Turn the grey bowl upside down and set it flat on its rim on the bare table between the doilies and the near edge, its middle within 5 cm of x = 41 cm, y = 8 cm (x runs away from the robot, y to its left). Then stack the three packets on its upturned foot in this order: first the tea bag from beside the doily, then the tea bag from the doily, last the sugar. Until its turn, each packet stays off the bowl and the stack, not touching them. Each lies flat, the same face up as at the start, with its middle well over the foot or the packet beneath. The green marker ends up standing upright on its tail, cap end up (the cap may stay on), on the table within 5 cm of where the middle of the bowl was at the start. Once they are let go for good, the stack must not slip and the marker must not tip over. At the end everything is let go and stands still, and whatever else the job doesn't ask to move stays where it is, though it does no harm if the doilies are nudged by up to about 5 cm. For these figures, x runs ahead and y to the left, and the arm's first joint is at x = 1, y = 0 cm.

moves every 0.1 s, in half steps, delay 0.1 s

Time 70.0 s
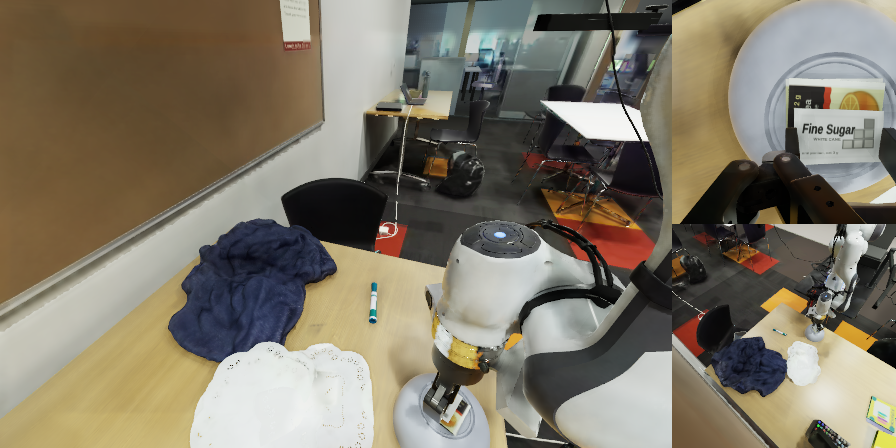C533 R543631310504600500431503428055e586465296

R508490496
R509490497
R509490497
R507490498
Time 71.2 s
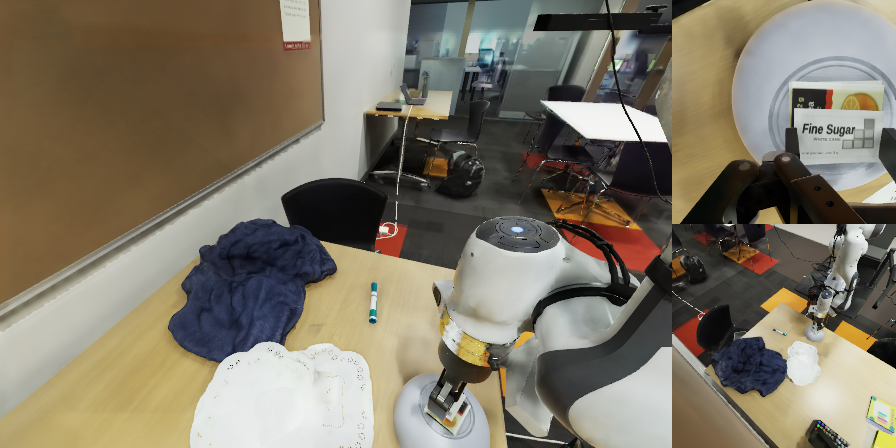C533 R544629310501600500430501429055e588464296

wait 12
R496500501
R496500501
R491508501
R489518503
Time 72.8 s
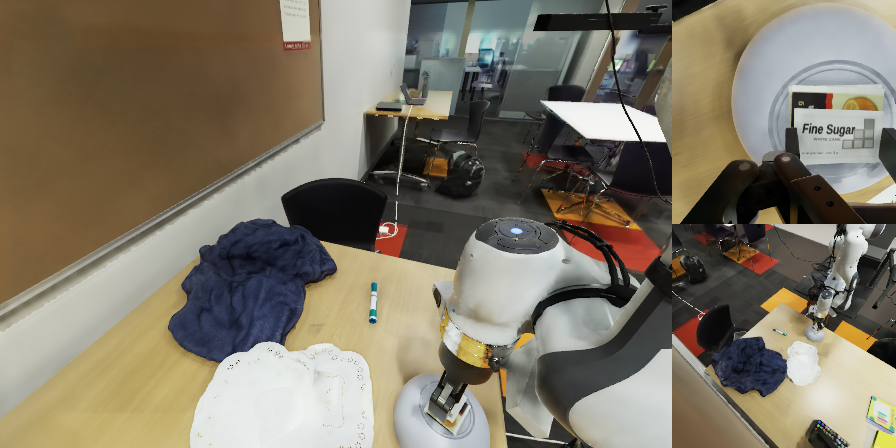C533 R544629309501600500430501429055e587464296

R491522501
R493522502
R496516501
R496510501
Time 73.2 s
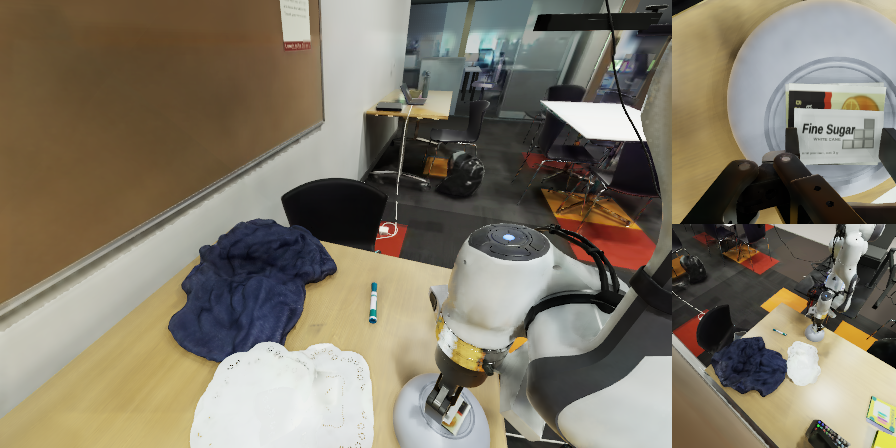C533 R544632310502600500430501429055e586466296

R496504501499500502514
R496502501499500502514
R496500501499500502514
R496500501499500502507
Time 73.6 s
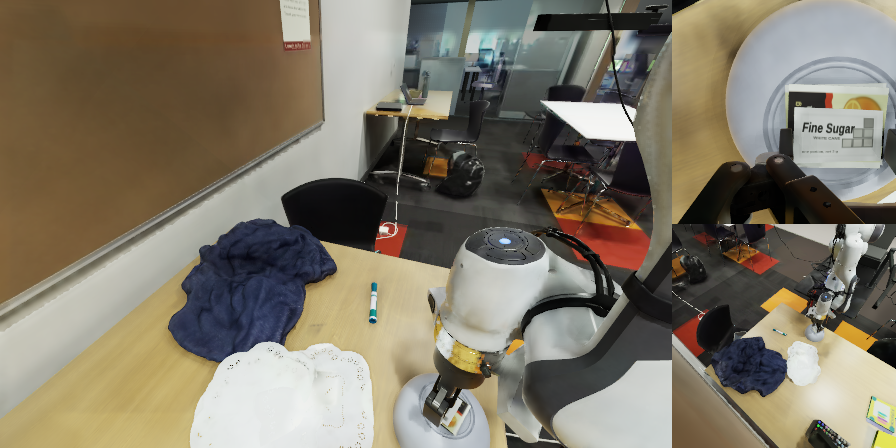C533 R543633310502600500430502429065e585467296

hold
hold
hold
hold
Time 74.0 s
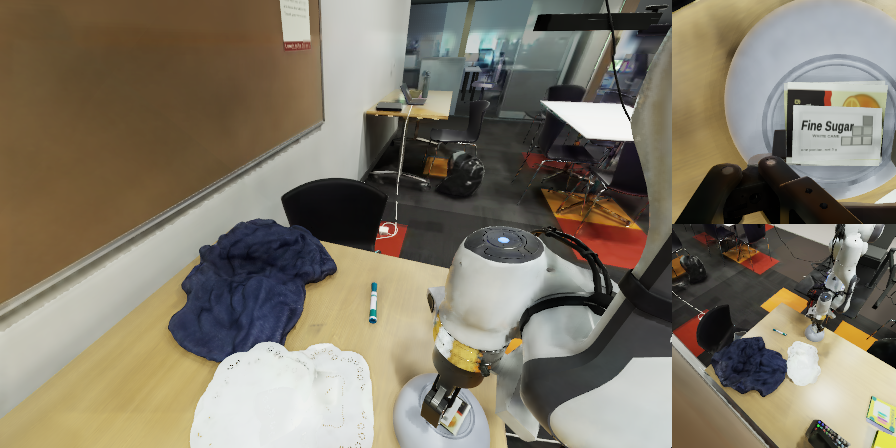C533 R543633310502600500430501429069e585467297

hold
hold
hold
R502498501
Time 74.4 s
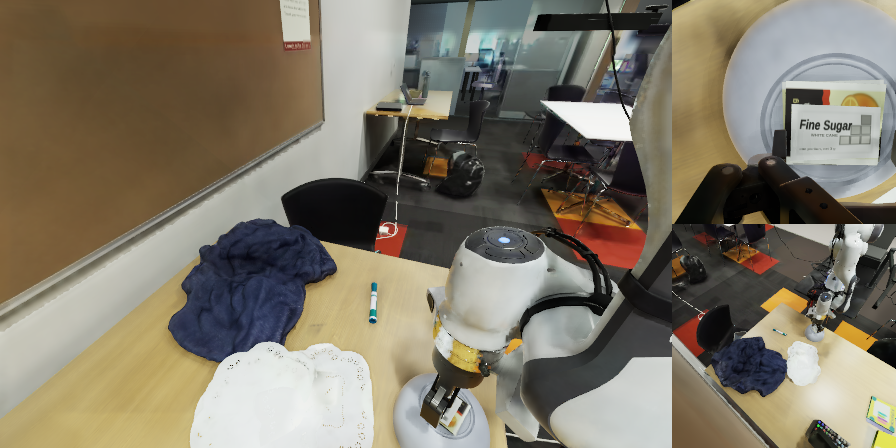C533 R543633310501600500430501429069e585467297

hold
R502486501
R503472499
R495458522494510498500
R490444545489518496500
R483444583478532491484
R474450613470542490484
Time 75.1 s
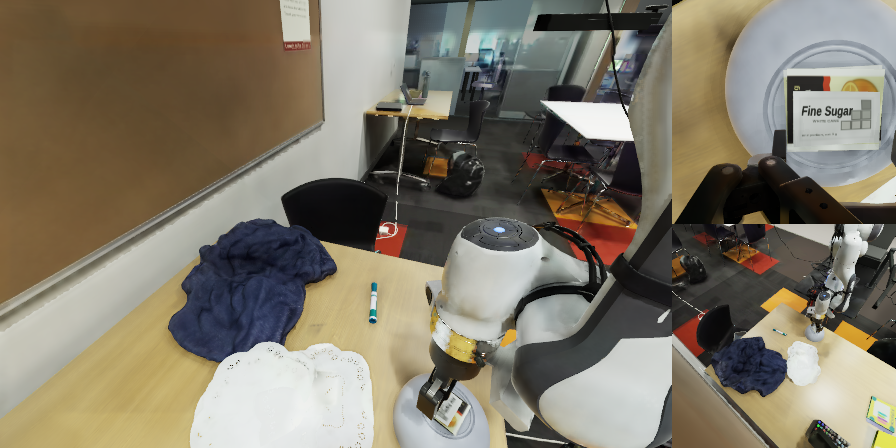C533 R541630313502600497426499432067e586465300

R465464640462550488487
R459480651458556488500
R455492651456558488500
R449504650456558488500
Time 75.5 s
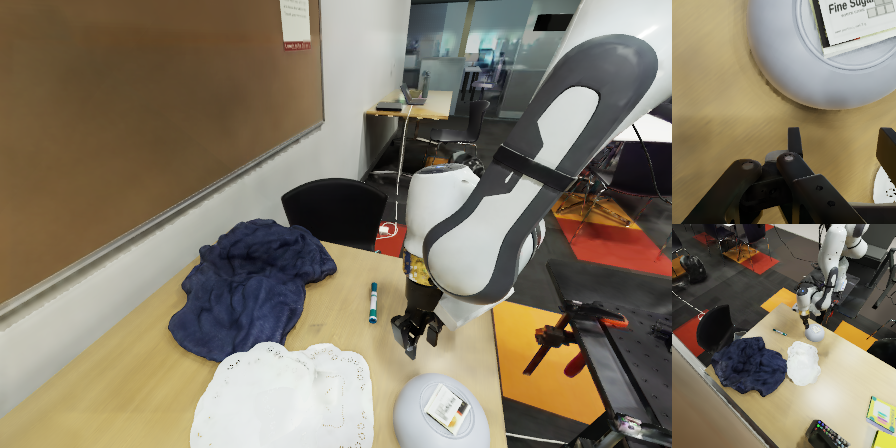C533 R537625333503598480411493454052e590465315

R445516648454558485500
R443522648455558483500
R441528647456560481500
R440530646456560481500
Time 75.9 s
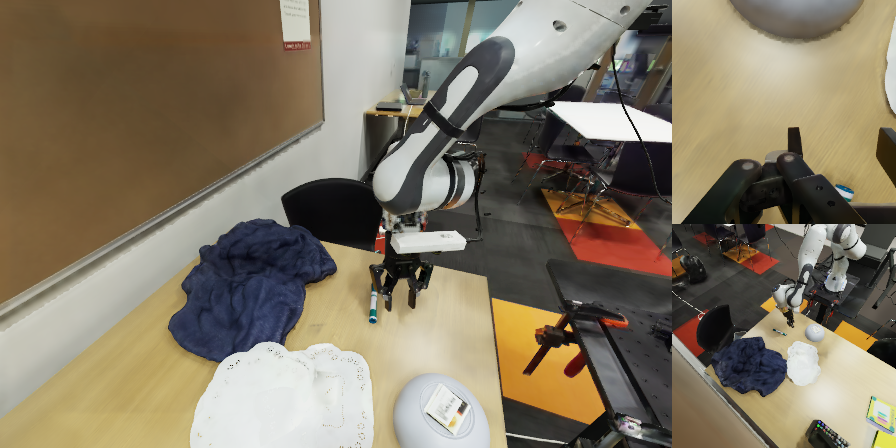C533 R532624357498591458402490483052e591474332

R445540631461554483500
R449548618466548483500
R461562580473532485500
R467570548482520486500
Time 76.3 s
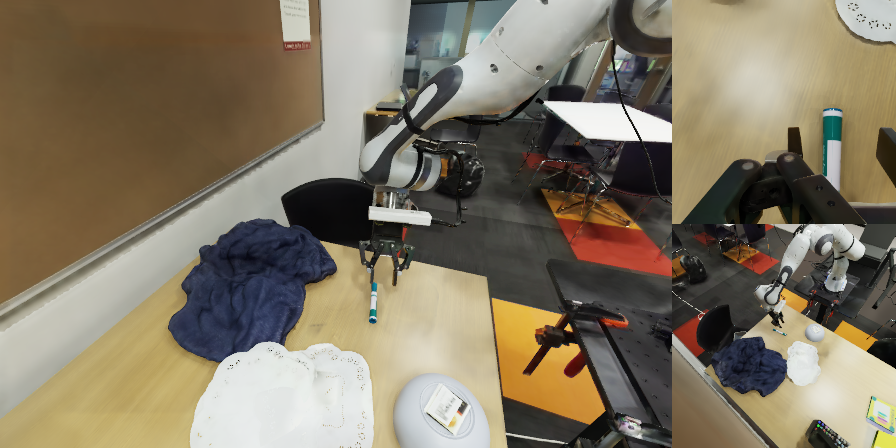C533 R526628377488582444401494511052e591491347

R475564517489512488500
R479552501493506489500
R483526494495504490500
R489506496496502492500
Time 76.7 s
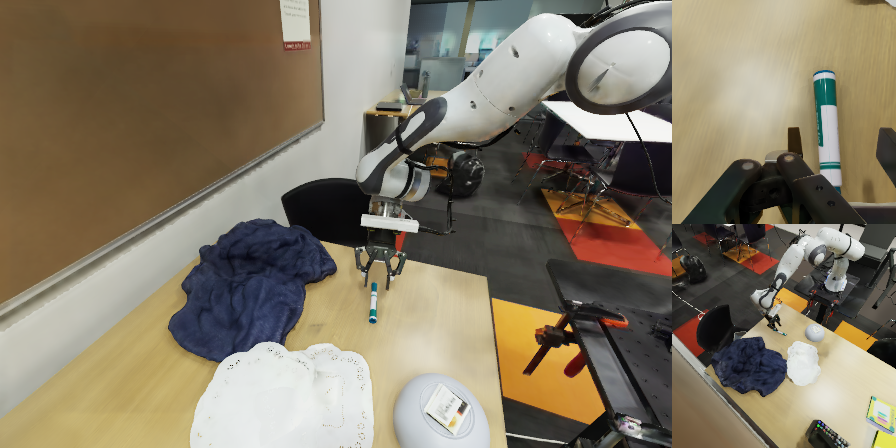C533 R524638382486579440402496517052e590505352

R493494496496502492500
R497490495497502491500
R498490493495502490500
R501492492495502490500
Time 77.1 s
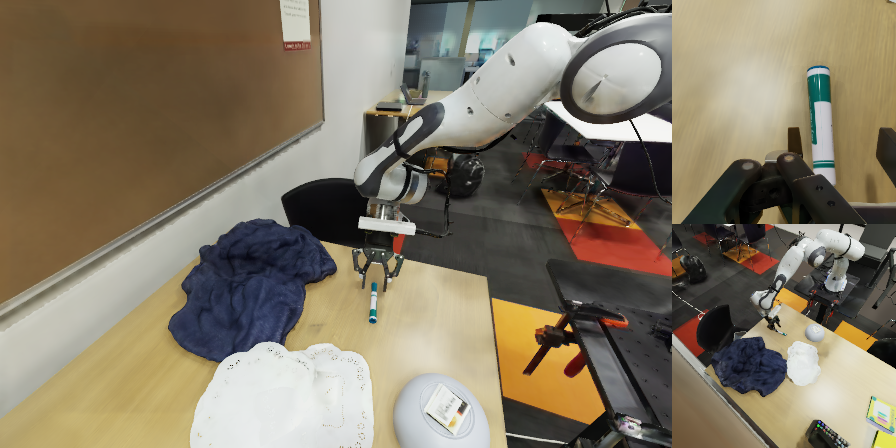C533 R522639382486579440402496518052e590507352

R501494496496502492500
R504500499500500494500
R506504500
R508504501
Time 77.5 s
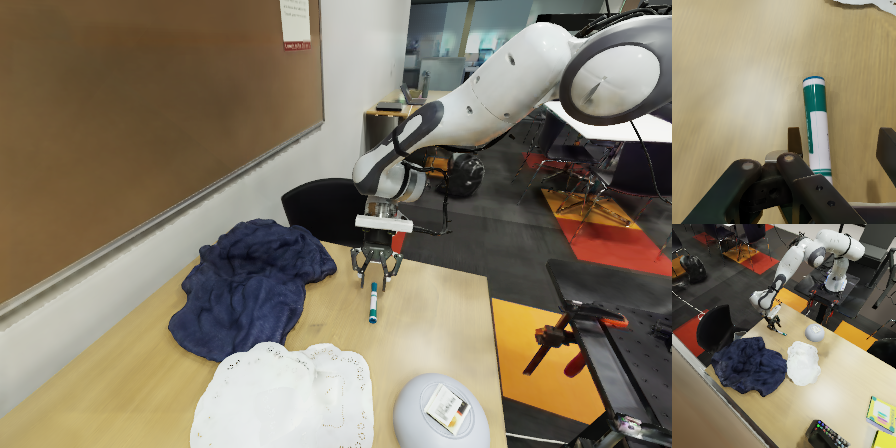C533 R521637381487578438402499520052e590508352

R508504501
R506502502
hold
hold
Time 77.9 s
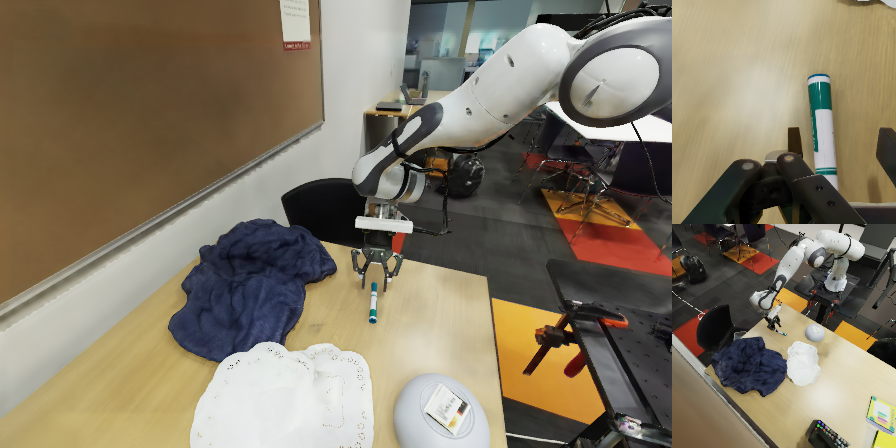C533 R522638381488578439402500519052e590508352

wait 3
R500514500500496500500
R500528500500492500500
R497534501500492500500
R496538501499492502500
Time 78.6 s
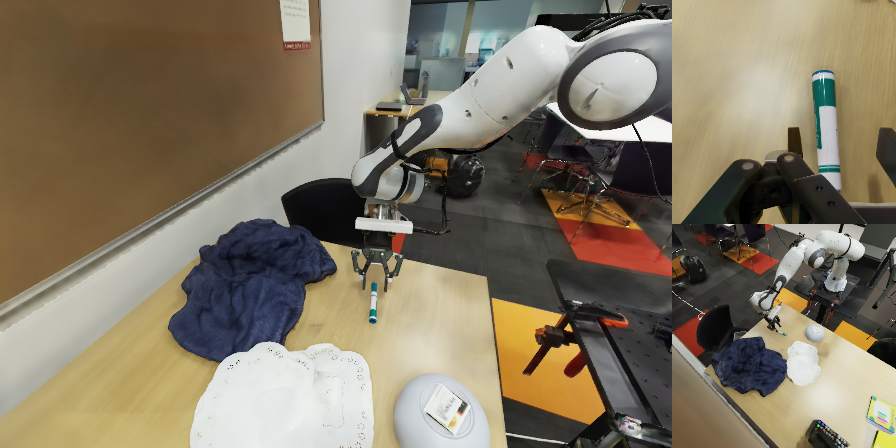C533 R523639381490579439401501517052e589509352

R496538501499494502500
R495532503
R493524502
R493520502
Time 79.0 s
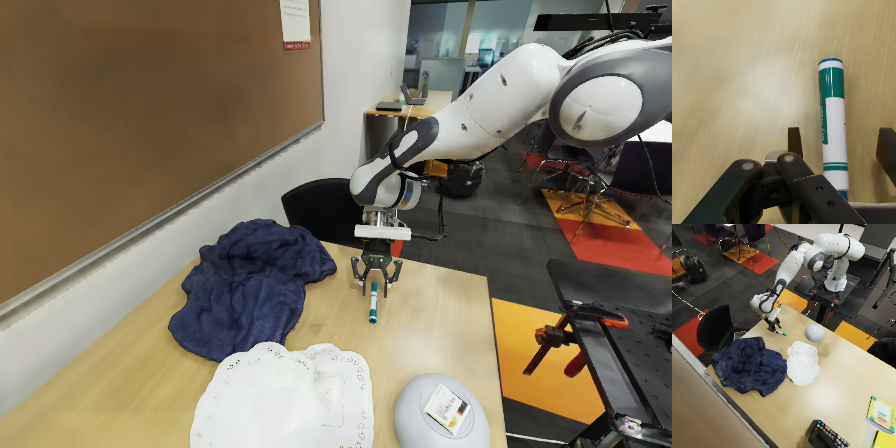C533 R523644381492579439401502515052e589514352

R493518502
R495518503
R495518503
R496514501
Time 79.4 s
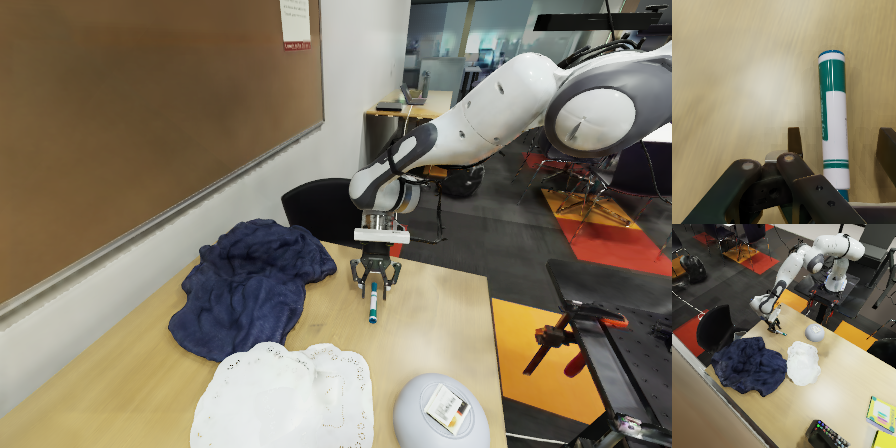C533 R523647381493579439401502514052e589517352

R496508501
R496504501499498504460
R496502501499498504460
R496500501499498504460
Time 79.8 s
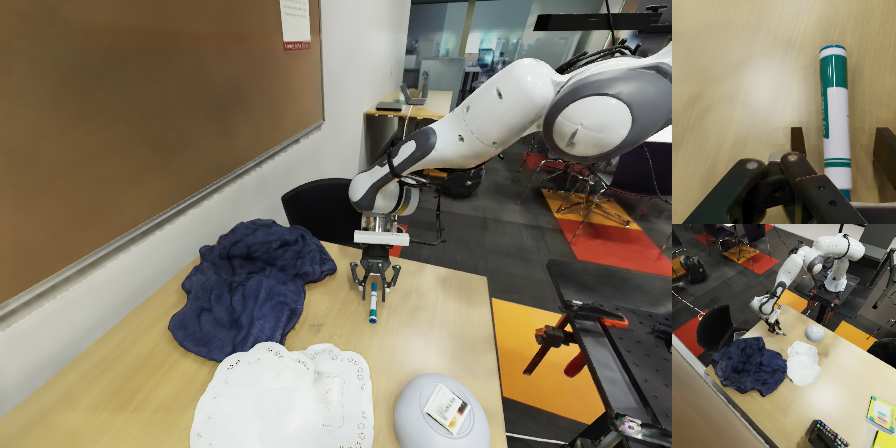C533 R523648381493579439401502514044e589519352

R497500501499498504461
R497500501499500504471
R497502501499500504481
R498500499499500504485
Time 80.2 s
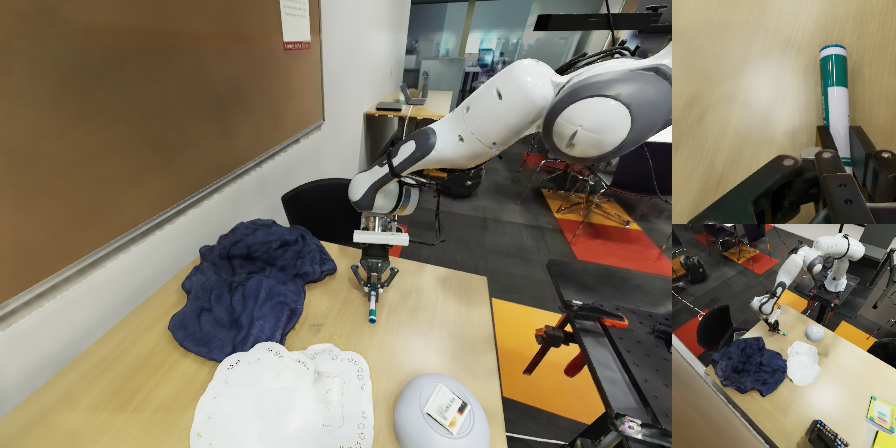C533 R522648382493579439401501513016e589519352

R498500499499500502485
R498500499499500502485
hold
hold
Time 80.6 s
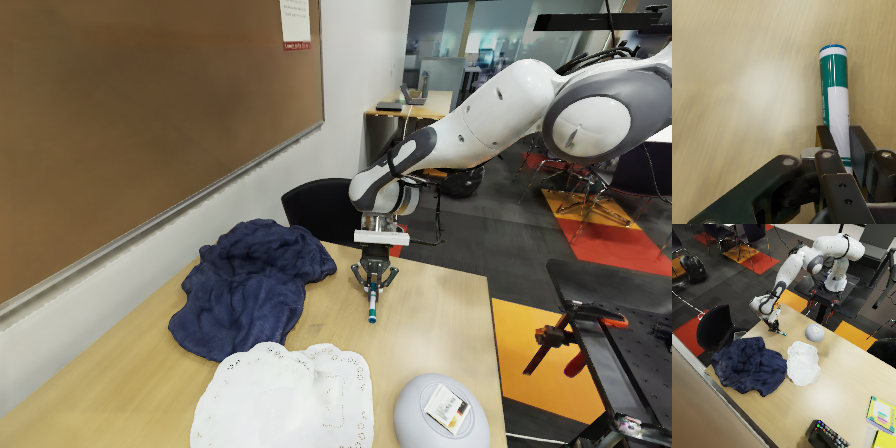C533 R522648382492579439401500513016e589519352

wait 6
R501492503
R503482503
R509458505501498503490
R515434507503494505490
R522420509508484513490
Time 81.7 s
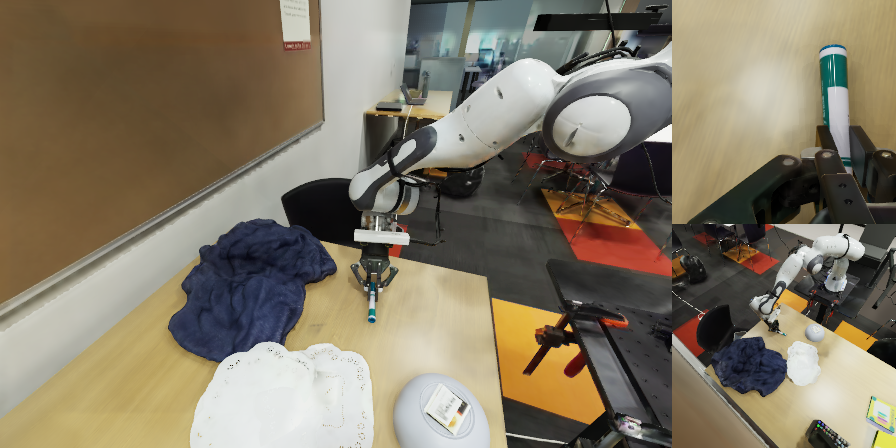C533 R522647382492579439401499513016e590518353

R530414506514476521490
R537424504519466532490
R543436497525458540490
R547446492527452545490
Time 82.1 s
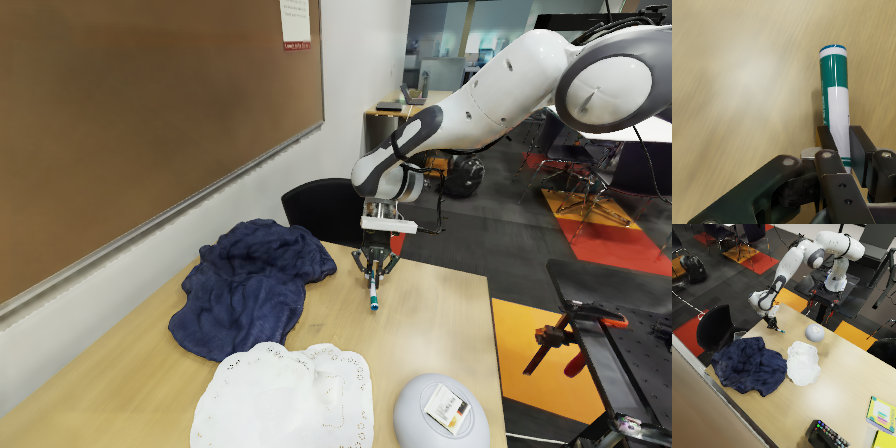C533 R522639386489582443401486499016e591508353

R552452490529448547490
R554452488529448547490
R554452488529448547490
R554450490531448548490
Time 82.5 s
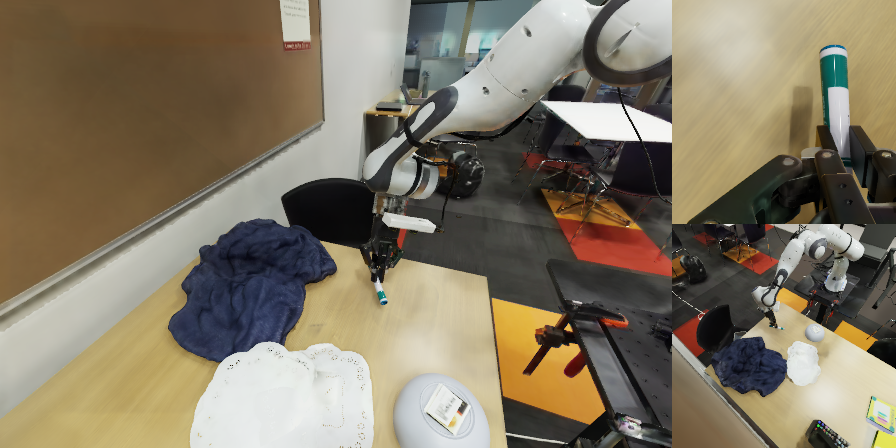C533 R525636388483586451409467474016e593498353

R552450490530448550490
R549450491530448550490
R549452491530448550490
R549456493530448550490
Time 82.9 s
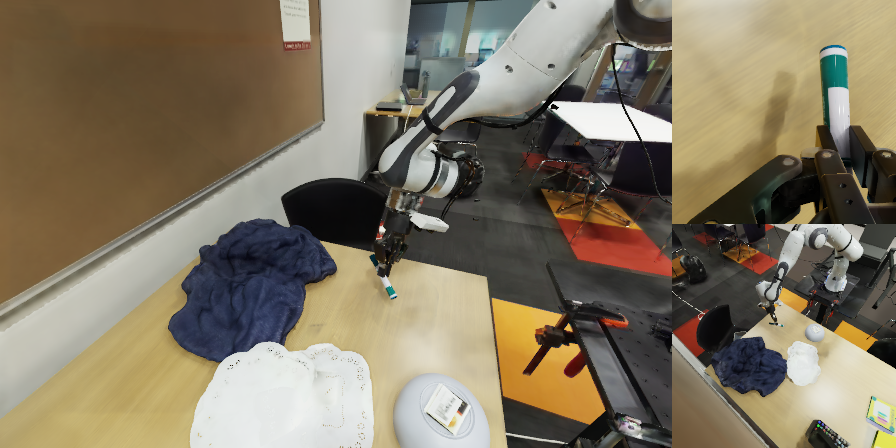C533 R529631389473587459435452442016e601488356

R549460493530450550490
R549466493530450550490
R550472495530450550490
R552478496532450550490
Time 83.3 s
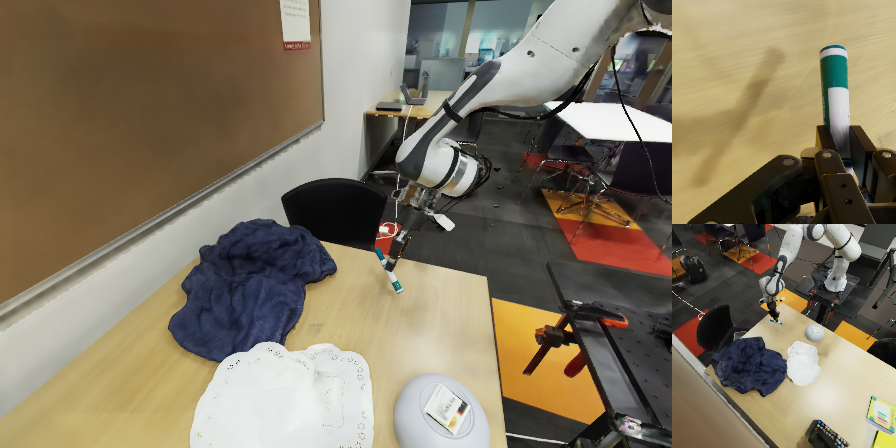C533 R533628391461584462467448421016e611484360

R551482498532450550490
R549486497532450550490
R546492496532450550490
R541498497532450550490e571510527
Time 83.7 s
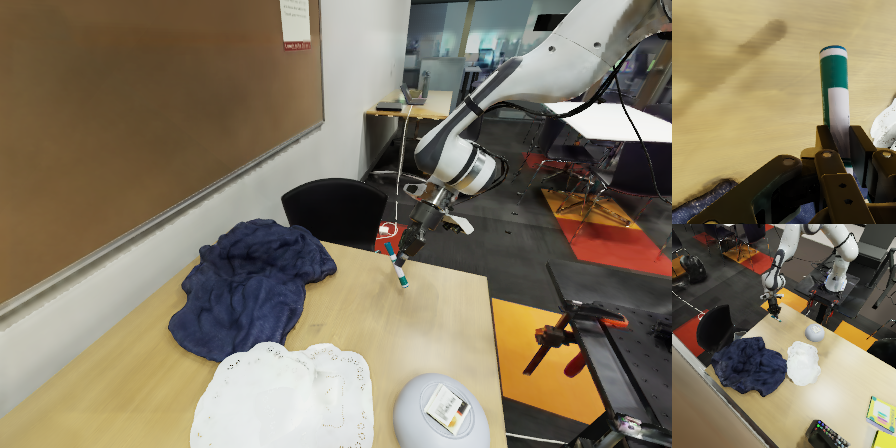C533 R539625393450578462503458409016e623483366

R540502494530448550490e567518526
R537502491528448549490
R532500492528448551490
R529504495524452548490
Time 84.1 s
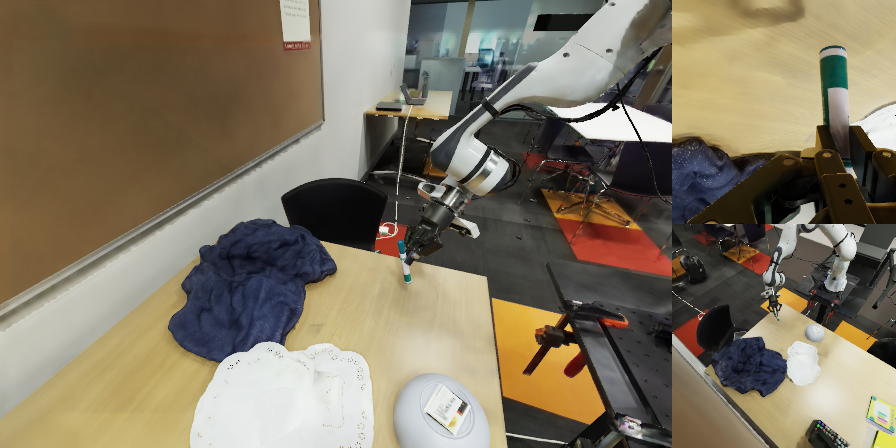C533 R545625395441570460536478409016e633487370

R527512496524456543490
R518524495517466533490
R511534491512474523490
R504536489506484515490
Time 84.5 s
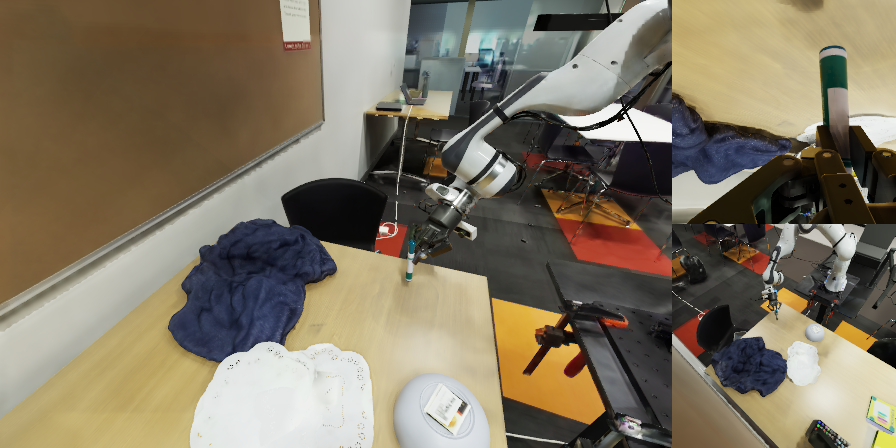C533 R549626396437563455556497417016e641492373

R499532485502490507490
R499522485499494504490
R501512485
R502506486
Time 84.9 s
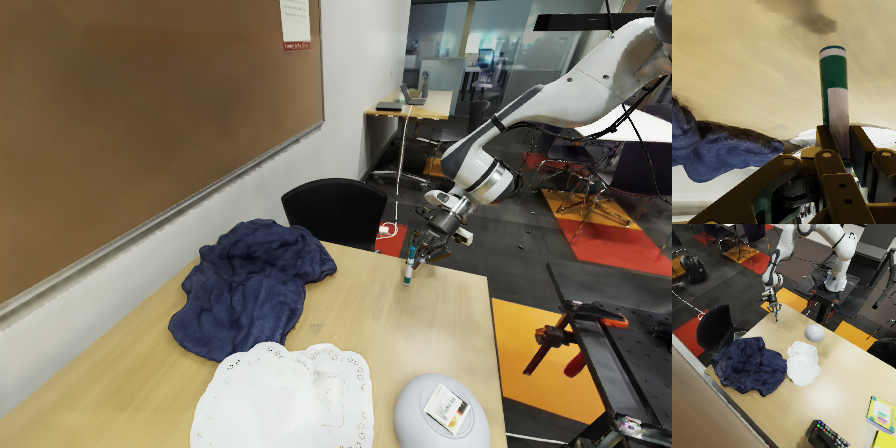C533 R549630396436561454559502419016e642497375

R504502487
R505502485
R505502485
R506504487
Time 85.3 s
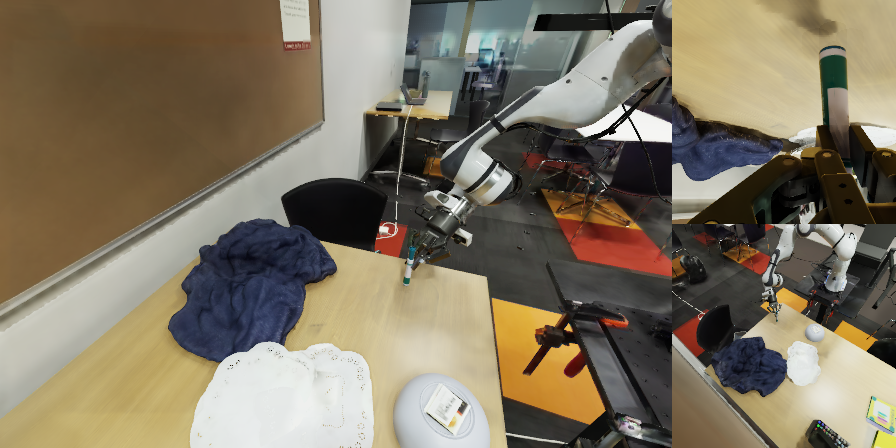C533 R548630396436560453560502420016e642497375

R505504491
R507504492
R506502494
R506502496
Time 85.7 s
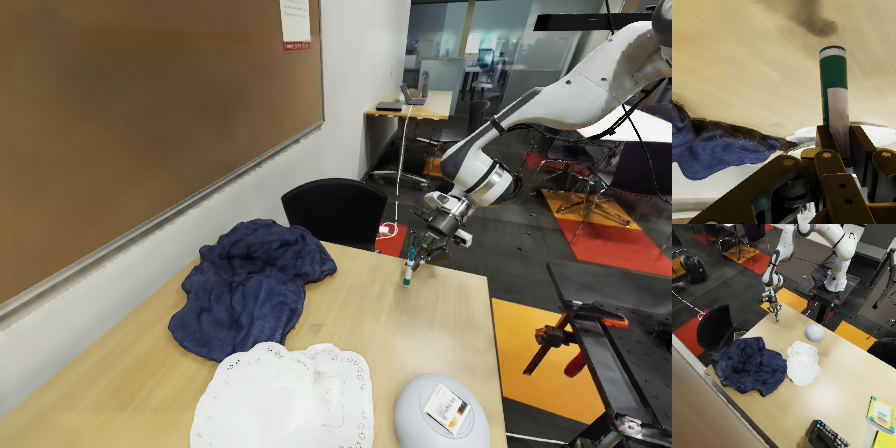C533 R549631395436560452560501420016e642498375

R505500497
hold
R502496501
R502496501
R501496503
R501496503
R502496501
hold
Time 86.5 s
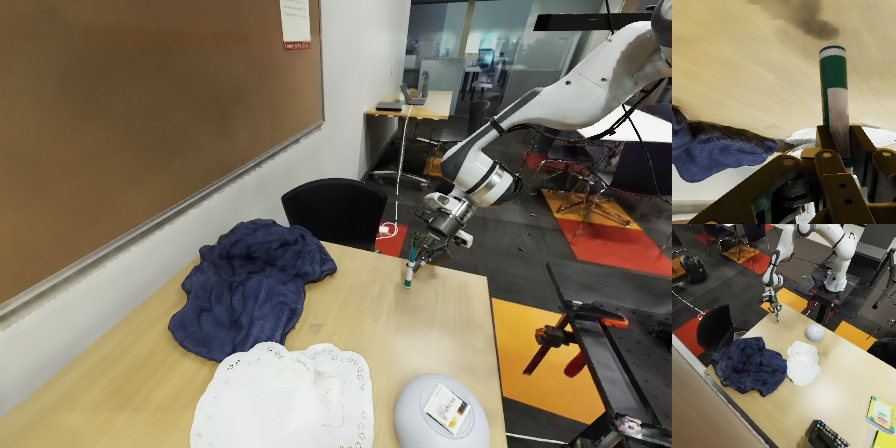C533 R549631395436560452561501421016e641498375

hold
hold
hold
hold
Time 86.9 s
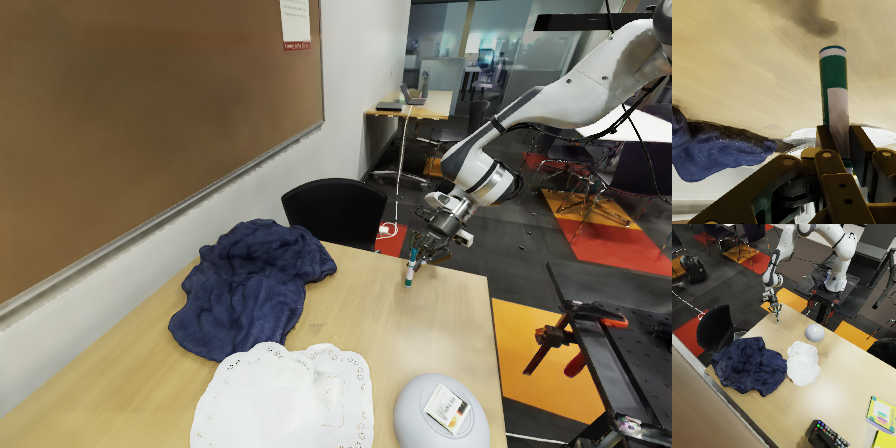C533 R549631394437561452561501421016e641497375

hold
R497506501
R497512501
R497514501
R497518503
R495522503
R494520504
R492524506
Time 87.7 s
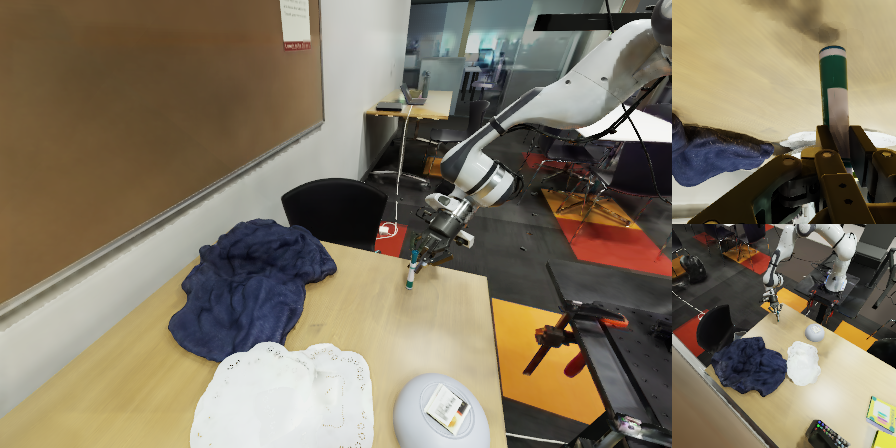C533 R550632394438561452561500421016e641497375

R492528506
R489528507
R489530509
R488534511
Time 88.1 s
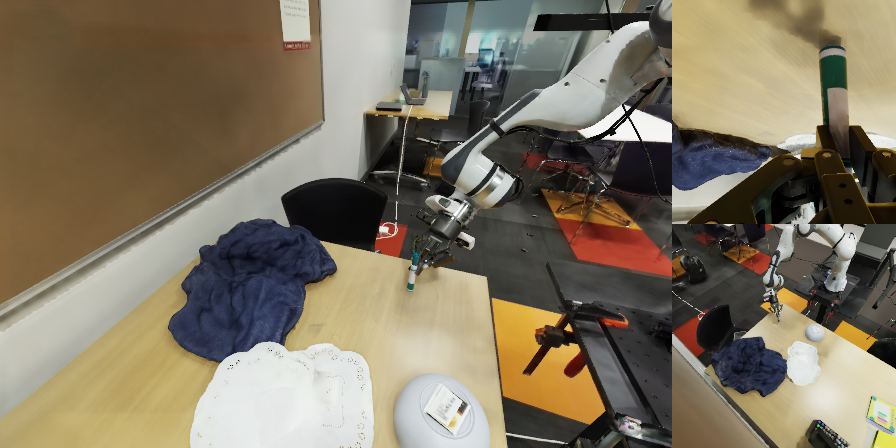C533 R551633393438561451561500421016e641498375

R487532513
R487534515
R487534515
R500500500500500500490
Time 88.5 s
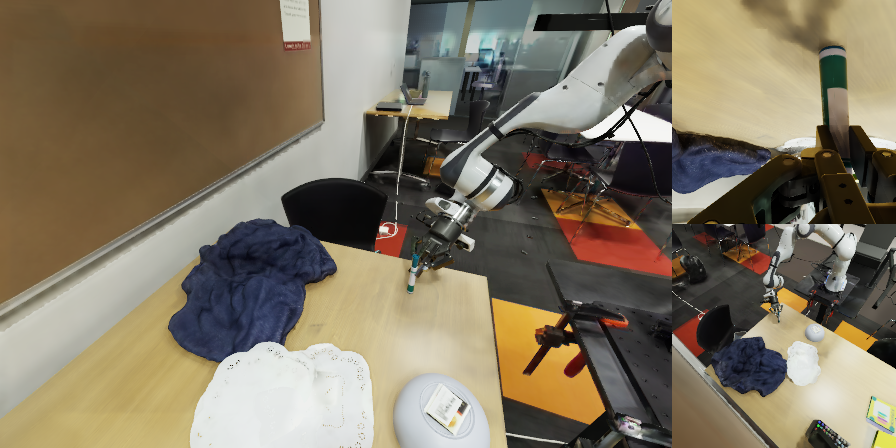C533 R551634393438561451561500421016e641499375

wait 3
R500500500500500500540
R500500500500500500540
R500500500500500500540
R500500500500500500534
